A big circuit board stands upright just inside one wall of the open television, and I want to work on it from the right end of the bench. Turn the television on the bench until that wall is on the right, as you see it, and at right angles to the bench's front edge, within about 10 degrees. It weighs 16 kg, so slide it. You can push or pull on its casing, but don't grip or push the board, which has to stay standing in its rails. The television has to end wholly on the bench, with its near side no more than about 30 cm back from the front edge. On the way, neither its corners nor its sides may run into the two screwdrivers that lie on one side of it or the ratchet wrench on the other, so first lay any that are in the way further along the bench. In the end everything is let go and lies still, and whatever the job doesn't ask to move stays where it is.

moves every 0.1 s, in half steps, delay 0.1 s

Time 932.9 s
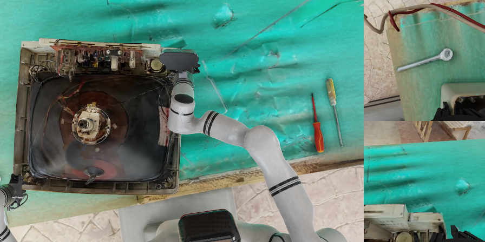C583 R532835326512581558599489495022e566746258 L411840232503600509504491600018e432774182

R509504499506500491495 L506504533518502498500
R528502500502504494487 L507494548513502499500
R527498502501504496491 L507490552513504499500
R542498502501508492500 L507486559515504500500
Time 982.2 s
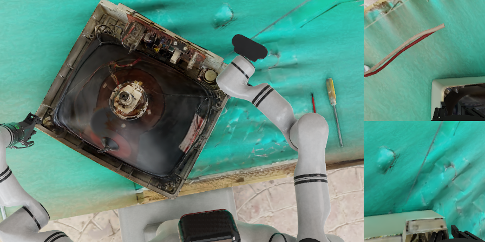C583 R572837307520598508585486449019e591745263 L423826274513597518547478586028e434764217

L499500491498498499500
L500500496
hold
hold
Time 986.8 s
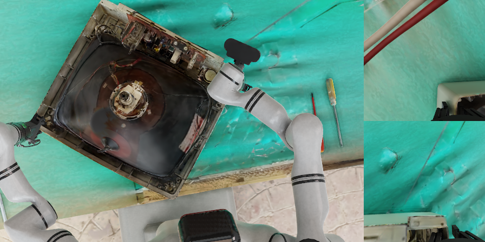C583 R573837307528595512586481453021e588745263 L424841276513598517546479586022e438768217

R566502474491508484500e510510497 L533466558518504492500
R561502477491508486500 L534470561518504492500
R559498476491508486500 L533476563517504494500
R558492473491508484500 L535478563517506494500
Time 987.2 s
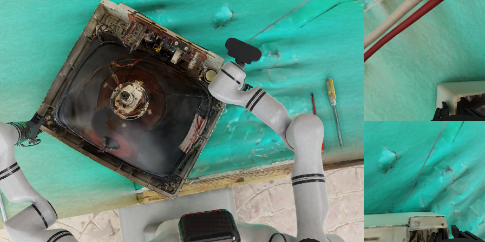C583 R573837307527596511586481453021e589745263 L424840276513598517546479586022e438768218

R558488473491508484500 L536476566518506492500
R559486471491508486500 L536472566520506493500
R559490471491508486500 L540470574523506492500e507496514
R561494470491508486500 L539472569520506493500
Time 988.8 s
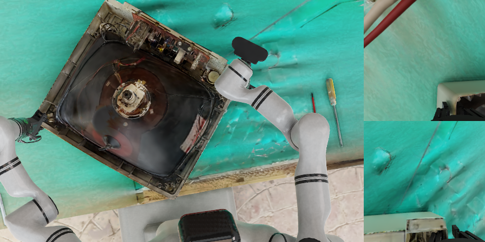C583 R576836305526596508584482450023e592745263 L426840279514598515549480585022e439766221

R558492463486508486500 L540472567521506491500
R553498469490508487500 L538474562518504492500
R550502472490506487500 L541474566519506490500e507494514
R552504471490506487500 L538476562518506492500
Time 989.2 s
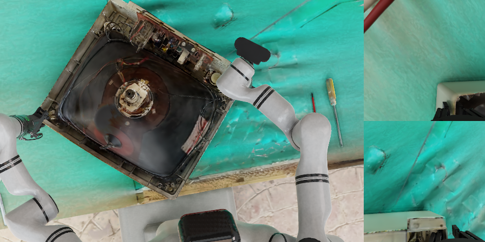C583 R577836304526596505584480449023e592745263 L427839281514598516550479584021e439765221

R553504469490508487500 L538476562518504492500
R553500469490508487500 L538478562518504492500
R551494469489508489500 L538472562518504492500
R552492467489508489500 L538470562518506492500
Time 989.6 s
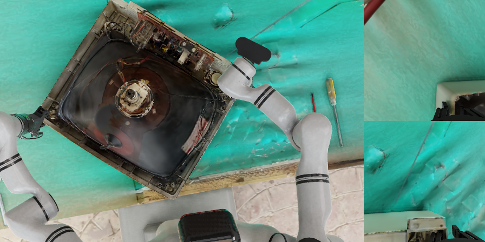C583 R578836303526597504583480448023e592745263 L427838281514598516551479584021e439765222

R549490470490508487500 L539474560518506492500
R558488463488508487500e515498500 L540478563518506492500
R552490467487506489500 L540482563518504492500
R565486455484508485500e522498500 L541478566518504492500
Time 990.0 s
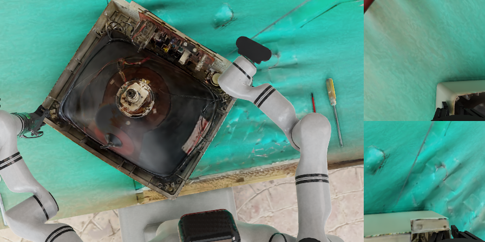C583 R578836303525597504583481448020e592745263 L427838282514598515552479583022e439764223

R555490464488508487500 L542472564519504490500
R551492469490506487500 L539466560518506492500
R548494472491506490500 L536470557518506492500
R547498473491506490500 L536476557516506491500
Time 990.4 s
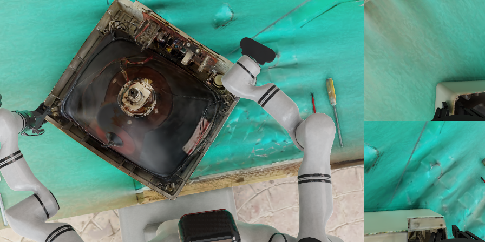C583 R580835301525597501582480447023e594744263 L428838283515597516552478583020e439764224

R548502472490506487500 L541474566518506492500e509494514
R550504472490506487500 L540476561518504492500
R550502470489506489500 L539478560518504492500
R549496470489506489500 L540478563518504492500
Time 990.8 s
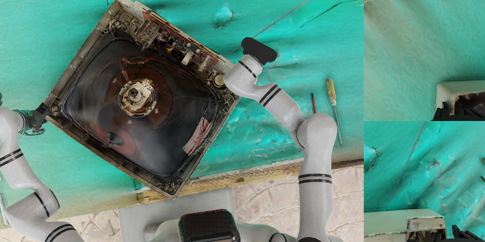C583 R580835301524597501582480446023e595744263 L428838283515598516553479582021e440763225

R549494468490508487500 L540474563518506492500
R549498468490506487500 L539470560518506492500
R549502470489506489500 L539474560518504492500
R549500470489506489500 L539478560518504492500
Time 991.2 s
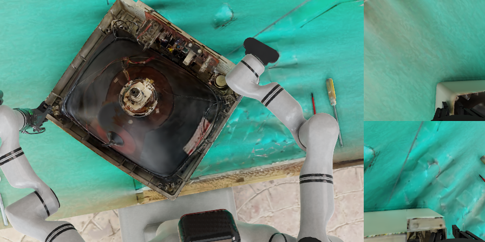C583 R580835300523597499581480445023e596744263 L429838284515598516554478582021e440763225

R549498470490506487500 L540478561517504494500
R547496469490506487500 L539474560517506494500
R547492469490506487500 L539474558518506492500
R547492467489506489500 L548476570520506493500e511500511
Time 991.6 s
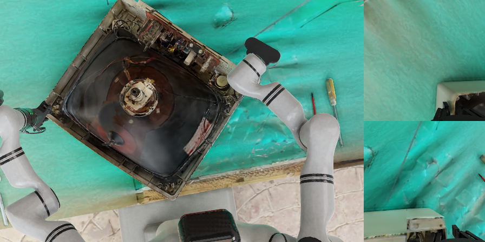C583 R581835300523597499581480444023e597744263 L429838285515598516554479581019e440763225

R550496466489506489500 L543478564519506495500
R549500468490506487500 L540474561520506493500
R547498469490506487500 L540476557518504492500
R547502469490506487500 L540480557518504492500
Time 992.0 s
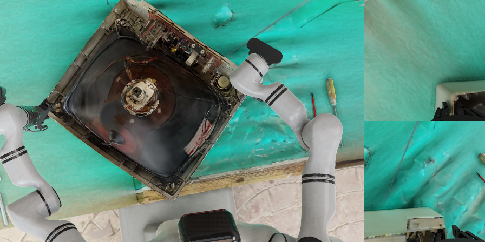C583 R582835299523597498580480444023e598744263 L430838286514598517556479580021e441763226

R547500469490506487500 L541478559518504492500
R547498467489506489500 L541476559518506492500
R547494467489506489500 L542472557518506492500
R545490468490506487500 L540468557518504492500
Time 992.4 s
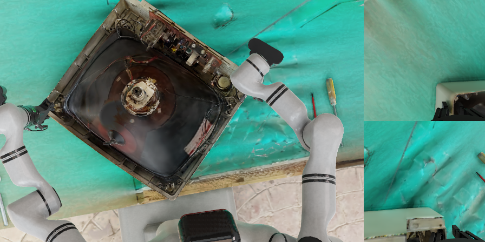C583 R582835298522598497580480443023e598744263 L431837287513598517557478580022e441763226

R536492475492504488500 L532470545514504493500
R532492478493502491500 L529474541514504493500e502496505
R524494482494502493500 L525482536511502494500
R520496487494502493500 L520484531510502495500
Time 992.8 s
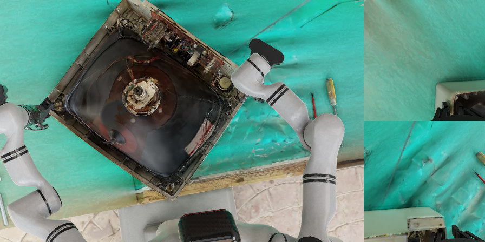C583 R583834298522597496579480443023e598744263 L431837287514598517557478579020e441763226

R515498489496502494500 L518490526510502495500
R512500492 L515494523508502497500
R509504493497500497500 L513498520506502496500
R512504492 L513498522508502497500
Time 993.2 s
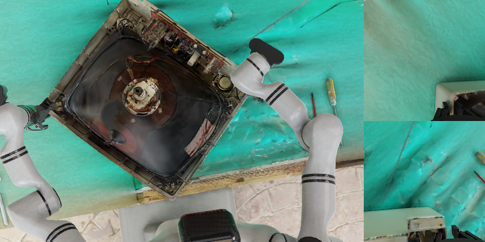C583 R582835298523597496579479442021e598744263 L431837287514597517557478579019e441763226

R512504492 L513492520508502497500
R512502492 L513488520508502497500
R512500492 L513488520507502498500
R500500500500500500500 L500500500500500500500
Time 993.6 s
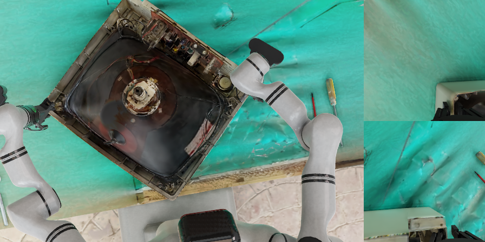C583 R582835298523597496579479443020e598744263 L431837287514597518557477579019e441763225

hold
hold
L501498503502502501514
L501498503
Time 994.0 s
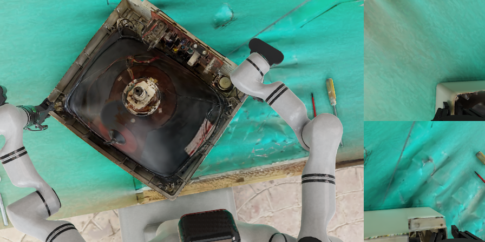C583 R582835298523597496579479443020e598744263 L431837287514597518557477579022e440763225

L500500500500500500494
L501502498498500499487
L500500500500500500492
hold
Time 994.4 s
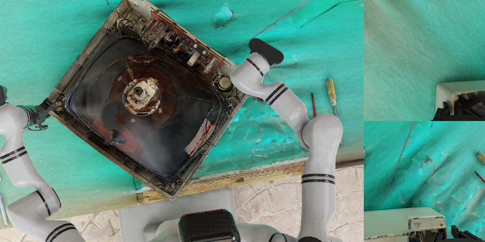C583 R582835298523597496579479443020e598744263 L431837287514597518557477579018e440763225

hold
hold
hold
R491506507501500503500 L499508497499500502500
R480516513504500506500 L498518495496500505500
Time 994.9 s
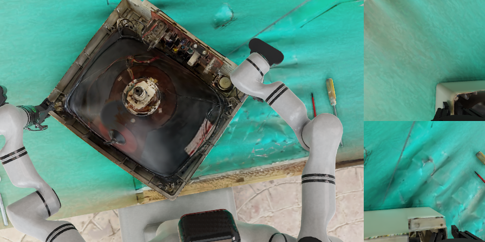C583 R582835298522597496579479442019e597744263 L431837287514597518557477579018e441763225

R480514512504498506500 L498524495495500507500
R486506507 L498522495496500505500
R491500507501500503514 L498516495
R491502507 L498512495
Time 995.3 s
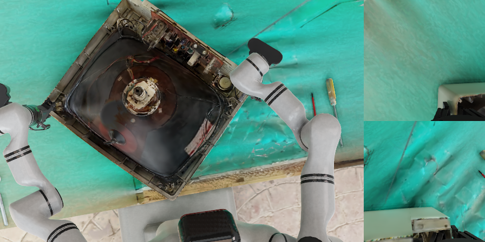C583 R582836299521598496579481442022e597745263 L431841287511598517557480579018e442764226

R507502492498500499494 L513504516503502499500
R530500479496500494487 L528498537506502496500
R543498478495504491492 L537490547511502494500
R548496476494504489500 L546480557516504491500
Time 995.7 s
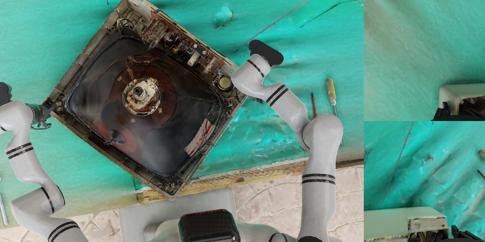C583 R582837298521598496580481443021e599745263 L431842287510598515558482580020e443763227

R551496473493504486500 L546476559517504490500
R556500473491504486495 L549474562517504490500
R554500472491504486495 L547474560517504490500
R553500474491506486495 L547478560517504490495
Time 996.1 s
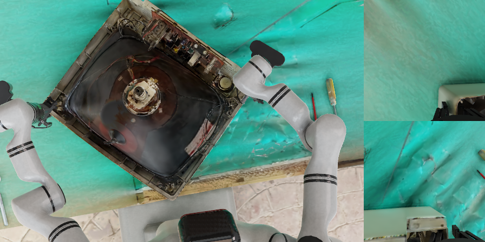C583 R583837297521598496580481443023e600745263 L431842288510598515558482580020e443763228

R553498474491506486505 L555478569520504488500e513500511
R551496473491506486500 L550480563519504490500
R551492473491506486500 L549482560519504490500
R551492473492506488500 L549482560519504490495
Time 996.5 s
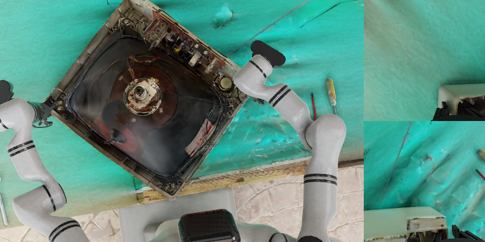C583 R583837297521598496579480442023e600745263 L431842288510598515558482579019e444763228

R552492471492506488500 L556482570521506491500e513500510
R553496469490506487500 L552484564518506492500
R553498469490506487490 L571486588523508490500e519498516
R554500467490506487493 L565488575521508489500e515498512
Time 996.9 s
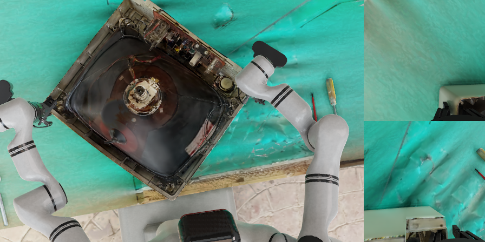C583 R583836297520598496579482441024e601745262 L431842288509599515559483579018e444763228

R556504466489506485494 L567484580522508487500e516500513
R556500466489506485494 L561480563517506490500
R556496466489506485504 L581486594524510488500e522498520
R555494464489506485500 L562488565517508490500
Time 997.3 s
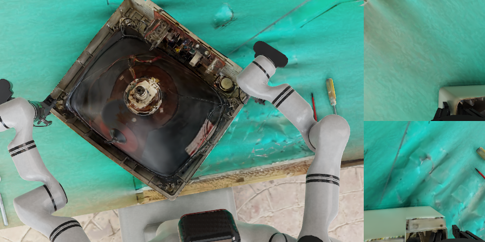C583 R584836296520598496578482441024e602745262 L430840289508599515559483579019e444763229

R554494466488506487500 L574494579520508487500e515498512
R557498464488506487500 L576490575520508487500e513500510
R558502463488506487490 L578484574521508485500e515502510
R567504455487508484500e517510494 L580488575521508485500e517502511
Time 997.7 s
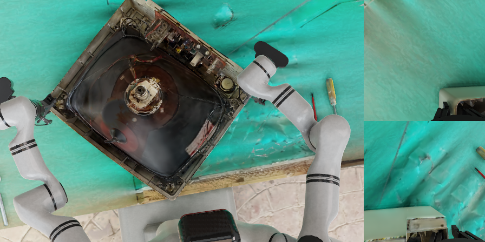C583 R584836296519598496578483440020e602745262 L430840290507598516560483578018e444762229

R564502458487508484500 L585490574521508485500e519504512
R580504444484510481500e520514493 L587490573519510484500e521504513
R568504454487508484500 L592492571520510482500e520502514
R567500455485506483500 L594490572520510482500e521504513
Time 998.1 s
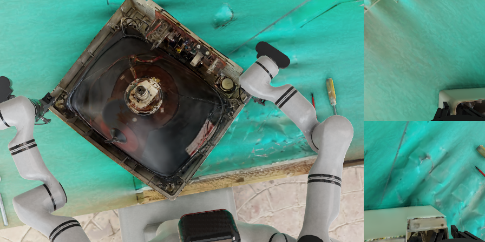C583 R583836296517598496578484439018e604745262 L429839291505598518561483578018e444762229

R568500454483506483500 L597494570518510481500e524502516
R566494453483508483500 L598490569517510483500e524504516
R566490453484508481509 L612498587521512480500e529504520
R564486452486508482500 L585496562516510482500
